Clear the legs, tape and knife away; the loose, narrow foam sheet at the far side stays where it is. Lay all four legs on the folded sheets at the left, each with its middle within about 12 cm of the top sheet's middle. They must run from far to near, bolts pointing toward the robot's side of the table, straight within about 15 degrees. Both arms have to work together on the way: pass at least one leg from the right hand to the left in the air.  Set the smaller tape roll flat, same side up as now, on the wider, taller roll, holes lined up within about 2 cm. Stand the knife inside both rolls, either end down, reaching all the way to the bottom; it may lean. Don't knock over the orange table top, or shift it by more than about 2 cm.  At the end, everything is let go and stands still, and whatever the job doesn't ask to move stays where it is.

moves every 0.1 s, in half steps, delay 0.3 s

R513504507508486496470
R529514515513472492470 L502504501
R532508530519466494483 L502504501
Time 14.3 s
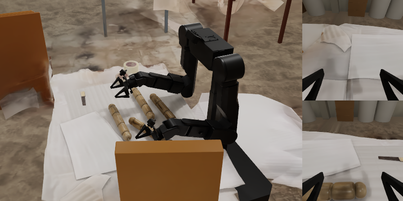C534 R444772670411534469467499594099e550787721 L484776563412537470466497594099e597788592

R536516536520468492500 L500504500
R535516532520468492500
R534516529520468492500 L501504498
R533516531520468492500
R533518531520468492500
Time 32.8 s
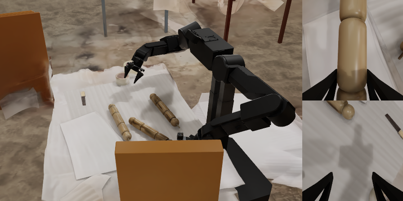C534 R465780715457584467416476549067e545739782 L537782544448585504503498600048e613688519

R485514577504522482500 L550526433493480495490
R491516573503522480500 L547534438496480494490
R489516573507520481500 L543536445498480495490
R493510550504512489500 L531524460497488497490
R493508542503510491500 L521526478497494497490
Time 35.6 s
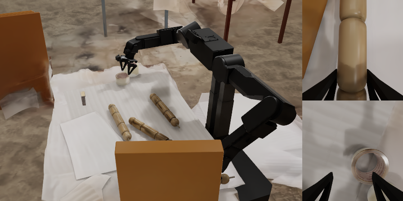C534 R458784748475595480435499576067e541727787 L553801523451587488474499597048e611691519

hold
hold
hold
hold
L499454502
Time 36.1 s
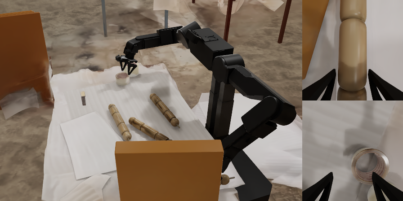C534 R458784748475595480435499576067e541726787 L553801522452587487474500597057e611690519

L499408502
L480408520500508500500
L451434536499516504500
L436462560504518508500
L438478567504518506500
L434486561502518505500
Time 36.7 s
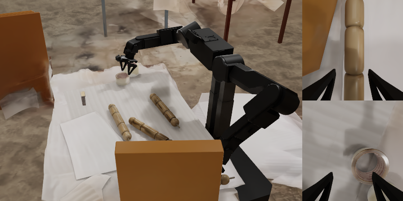C534 R458784748475595480435499576067e541726787 L555789522455588487475502597057e611678521

L430490566504518506500
L450490546504512506500
L451492542504512508500
L448498545501514503500
L431498562504516506500
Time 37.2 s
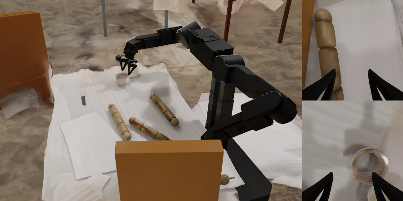C534 R458784748475595480435499576067e541726787 L541785536453588495491500600057e612687520

L451494548504512508500
L457492542502512507500
L453496549501516503500
L437496564504518506500
L455496550504512506500
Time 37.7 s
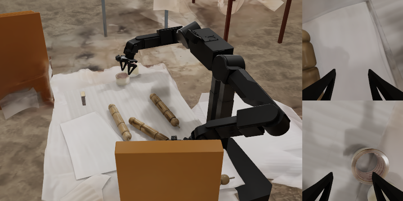C534 R458784748475595480435499576067e541726787 L531786546452588501503500600057e611701519

L463496544503512503500
L464500553499516502500
L448498568502520505500
L469504557506514502500e478558509
L472502547503512503500e479550512
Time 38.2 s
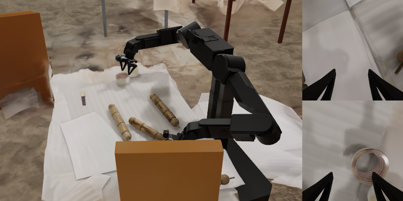C534 R458784748475595480435499576067e541726787 L522786555452588506515501599057e607713519

L470500555501514503500
L462504576504520501500
L470498553503514503500
L475502546501512503500
L478506556500516500500
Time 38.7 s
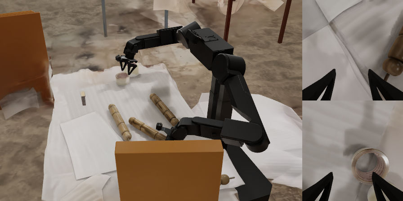C534 R458784748475595480435499576067e541726787 L515787567453587513527500596057e601725521

L467504575502520501500
L477504553502514501500
L479504546502512501500
L479508554500516500500
L471506570500518500500
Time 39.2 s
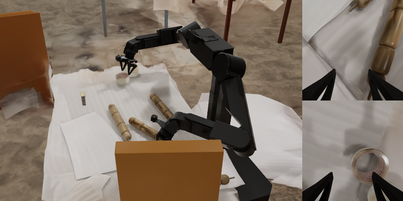C534 R458784748475595480435499576067e541726787 L508787584455586522542499591057e590737525

L479504554502512501500e462540524
L483504549502514501500e468534525
L482508555500516500500
L475506563499516502500
L480502555502512501500
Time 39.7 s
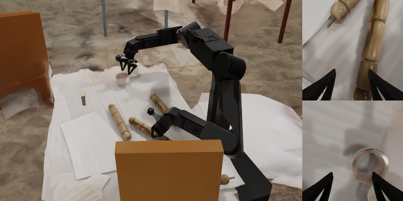C534 R458784748475595480435499576067e541726787 L504788597457586528553499585057e580745529

L487504538500510500500
L489506532498508499500
L487504536500508500500
L489502536500508500500
L490504522498506499500
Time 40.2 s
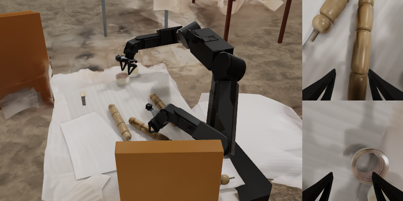C534 R458784748475595480435499576067e541726787 L501789608461586532562499578057e572751534

L491502520500506500500
L492502516
L492502516500504500500
L493502519500506500500
L491502518
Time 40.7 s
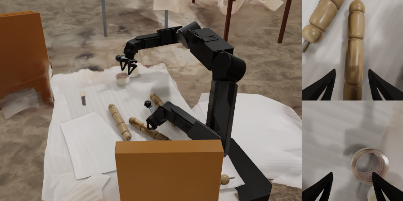C534 R458784748475595480435499576067e541726787 L500789615463586534567499575057e567753538

L494502511
L495502507
L496502501
L496502501
L496502501
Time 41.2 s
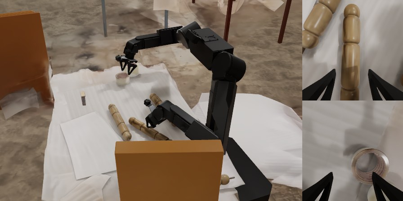C534 R458784748475595480435499576067e541726787 L499790618464586536569499573057e565754539

L496500501
L497500503
hold
hold
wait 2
L498522499500502500513
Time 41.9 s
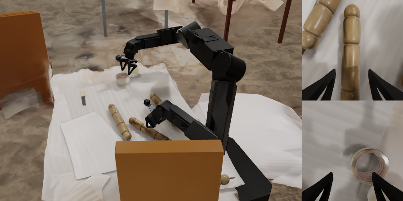C534 R458784748475595480435499576067e541726787 L499790618464586535569499572057e564754540

L496540499500502500513
L499550496499500497508
L503534499
L508530503
L507530505
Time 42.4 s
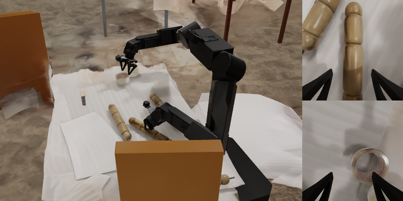C534 R458784748475595480435499576067e541726787 L497793618463586535570501572069e564754540

L507530505
L508528503
L507524505
L509524503
L509522505
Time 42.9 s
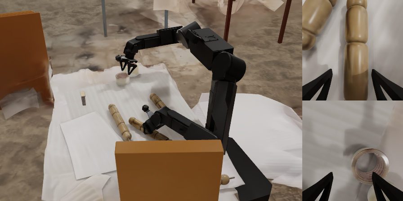C534 R458784748475595480435499576067e541726787 L496799617463586535569501572069e564755540

L509522505
L509516505
L509512503
L509508503
L508508503
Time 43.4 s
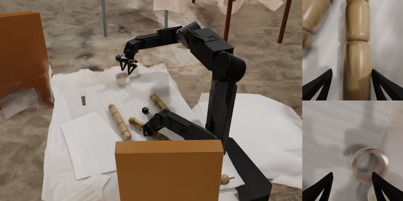C534 R458784748475595480435499576067e541726787 L496802617463586535569501572069e565756541

L509508503
L509506503
L506504502
hold
hold
hold
